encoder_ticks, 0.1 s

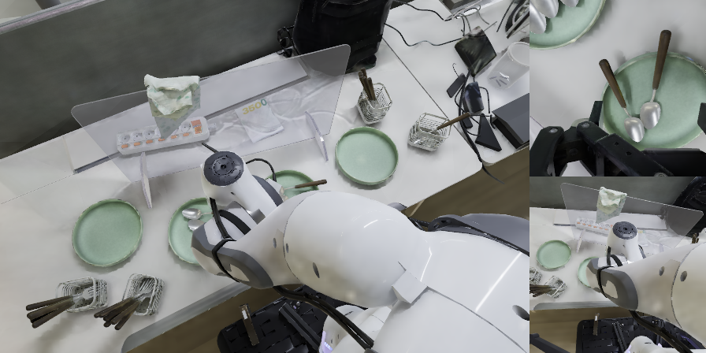R joints 8 -6 13 -155 7 155 -26, 400 146 177, 7 4 -100, -65 76 -1, 87. Camera 138 173 1039, 34 -17 -92, -45 -89 0
2139,1985,2190,282,2122,3813,1749,87

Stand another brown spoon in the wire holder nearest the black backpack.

2155,1981,2202,266,2149,3829,1762,87
